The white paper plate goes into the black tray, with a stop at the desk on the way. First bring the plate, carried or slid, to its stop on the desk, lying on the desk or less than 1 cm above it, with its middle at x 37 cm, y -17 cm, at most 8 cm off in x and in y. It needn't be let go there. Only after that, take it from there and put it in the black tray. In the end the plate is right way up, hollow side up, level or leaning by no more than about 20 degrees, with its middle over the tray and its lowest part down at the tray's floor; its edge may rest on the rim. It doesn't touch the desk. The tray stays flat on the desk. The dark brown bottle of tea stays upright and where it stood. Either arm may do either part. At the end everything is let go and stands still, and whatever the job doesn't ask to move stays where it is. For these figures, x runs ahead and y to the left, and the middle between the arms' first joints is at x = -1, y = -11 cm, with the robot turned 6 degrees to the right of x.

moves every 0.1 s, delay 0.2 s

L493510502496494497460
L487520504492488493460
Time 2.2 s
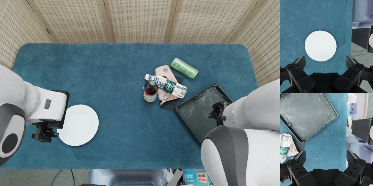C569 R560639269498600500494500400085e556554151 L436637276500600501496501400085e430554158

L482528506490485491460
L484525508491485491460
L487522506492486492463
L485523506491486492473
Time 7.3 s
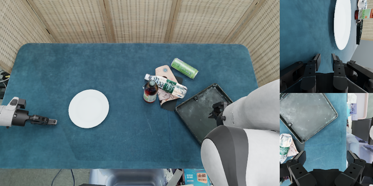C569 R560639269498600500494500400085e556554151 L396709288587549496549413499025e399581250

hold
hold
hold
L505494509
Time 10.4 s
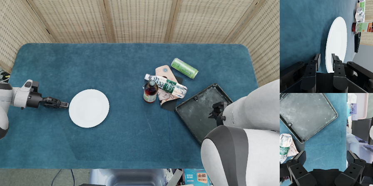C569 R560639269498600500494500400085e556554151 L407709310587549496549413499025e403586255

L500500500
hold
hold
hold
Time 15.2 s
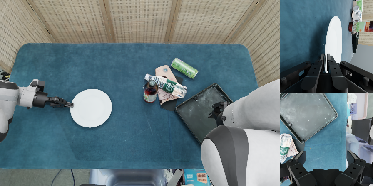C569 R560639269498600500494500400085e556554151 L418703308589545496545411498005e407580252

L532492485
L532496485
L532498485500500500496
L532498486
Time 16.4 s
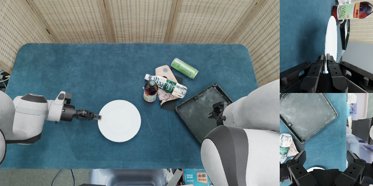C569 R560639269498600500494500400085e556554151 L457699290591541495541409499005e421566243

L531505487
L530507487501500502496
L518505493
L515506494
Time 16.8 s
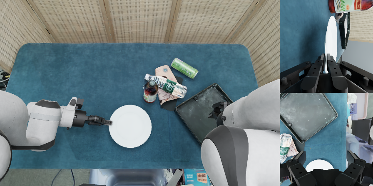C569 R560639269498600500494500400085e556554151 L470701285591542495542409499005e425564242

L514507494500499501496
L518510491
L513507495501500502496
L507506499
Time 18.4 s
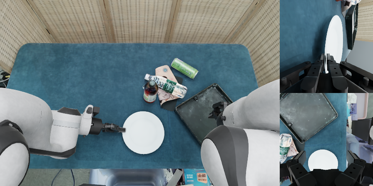C569 R560639269498600500494500400085e556554151 L482708279588547496547412498005e431565244

L500503501
L500502500
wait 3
L503478501500500497495
L507456501500500494495
L516447502499499494495
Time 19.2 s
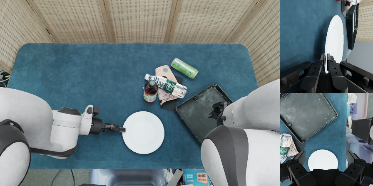C569 R560639269498600500494500400085e556554151 L483707280588546496546411498005e432564241

L521458500499498496496
L531479498499498497496
L534489498500497498496
L533494497500496500496
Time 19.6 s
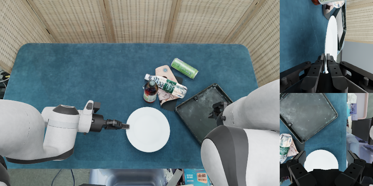C569 R560639269498600500494500400085e556554151 L492691280591541497541409500005e434557232

L533493497500496500496
L533494496500496500496
L533496497500496499496
L533497497501496499496
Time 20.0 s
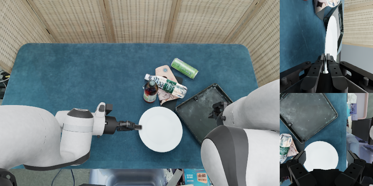C569 R560639269498600500494500400085e556554151 L505689279591541502541409502005e439556229

L533497498501497499496
L533498500500497500496
L534498502500497500496
L534498504500496500496
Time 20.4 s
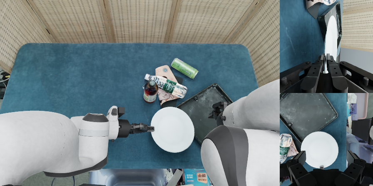C569 R560639269498600500494500400085e556554151 L519689278591541507541409504005e444556229

L534498505500496500496
L533498508500496500496
L532498509501497501496
L532498511501497501496
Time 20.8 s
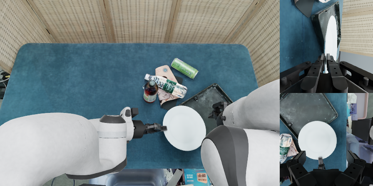C569 R560639269498600500494500400085e556554151 L533689280590542511542409507005e449558230

L533498512500497501496
L533498513500497500496
L532498514500497501496
L532498513500497501496
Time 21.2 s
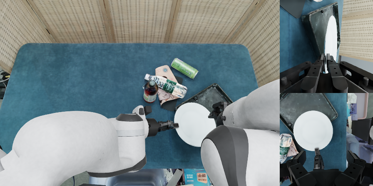C569 R560639269498600500494500400085e556554151 L546690284588544515544410508005e454561233

L532498513500497502496
L533500512500498503496
L532500512500499503496
L520498508
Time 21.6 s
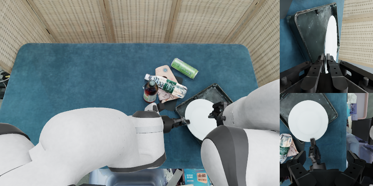C569 R560639269498600500494500400085e556554151 L559690288586548518547412510005e459565236

L515504507499499503496
L512509506499499505496
L519510507499500505496
L513504504
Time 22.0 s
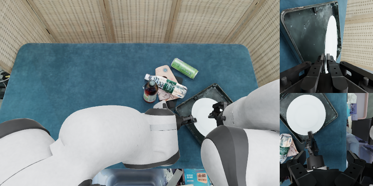C569 R560639269498600500494500400085e556554151 L566693290583553518552415512005e464569238

L503504505500500501496
L500505505500500502496
L504507503
L505505504500500501496
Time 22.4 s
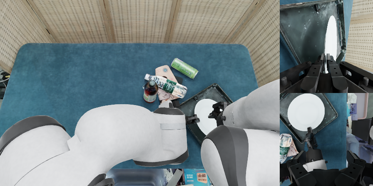C569 R560639269498600500494500400085e556554151 L569697290580557517556418513005e468573240

L502505503500500501496
L502505503500500502496
L503505504
L503505504500500501495
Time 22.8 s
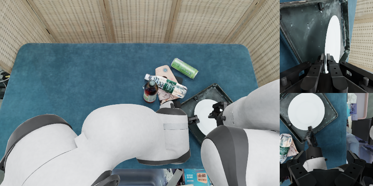C569 R560639269498600500494500400085e556554151 L570700290579559517558419513005e469575241

L501502503
L500499503
L500498503
L500498503
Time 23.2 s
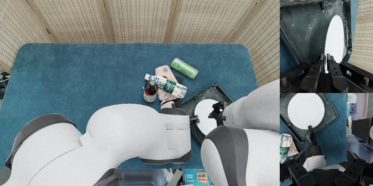C569 R560639269498600500494500400085e556554151 L570702290578560517559420513005e471576242

L500498503
L500498503
L500498502
hold
hold
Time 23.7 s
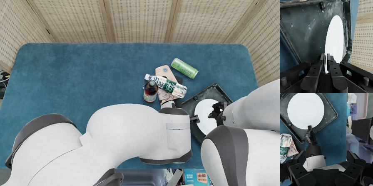C569 R560639269498600500494500400085e556554151 L571701291578560517559420513005e471576242

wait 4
L500502500498500506520
L499503500497500512520
L498503499497500516520
L501501498497500514511
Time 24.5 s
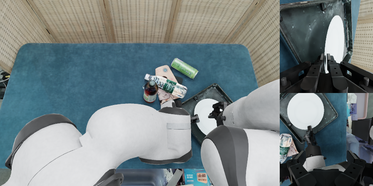C569 R560639269498600500494500400085e556554151 L569702291572567516565426515015e471577242

L495500498498500509500
L494496500499501503500
L489482497
L486468495
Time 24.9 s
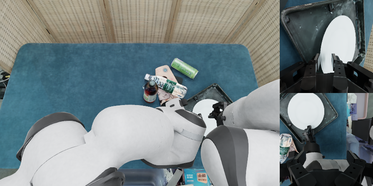C569 R560639269498600500494500400085e556554151 L567702291563577514575436517026e469576242

L480453493
L476450492
L484470493
L495491496
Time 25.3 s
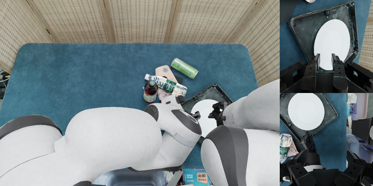C569 R560639269498600500494500400085e556554151 L560686290563576514575436516026e462568238

L504506498
L504503501
L502497500
L501498499
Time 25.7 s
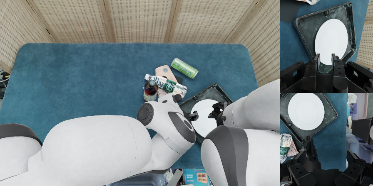C569 R560639269498600500494500400085e556554151 L559684289563577513575436516026e459564234

hold
hold
hold
hold
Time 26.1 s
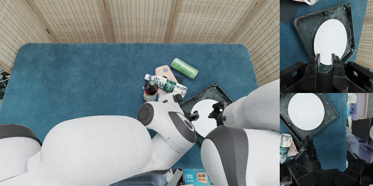C569 R560639269498600500494500400085e556554151 L559684289563576513575436516026e459564234

hold
hold
hold
hold
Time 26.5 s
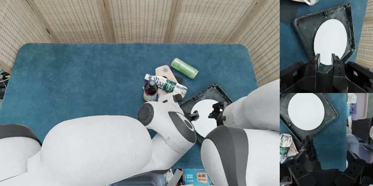C569 R560639269498600500494500400085e556554151 L559684289563576513575436516026e459564234

hold
hold
hold
hold
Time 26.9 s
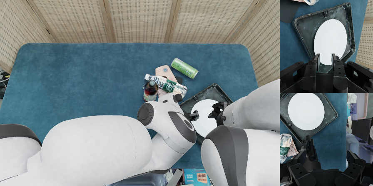C569 R560639269498600500494500400085e556554151 L559684289563576513575435516026e459564234

hold
hold
hold
hold
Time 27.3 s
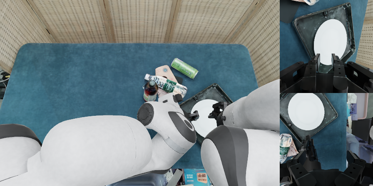C569 R560639269498600500494500400085e556554151 L559684289563576513575435516026e459564234

done
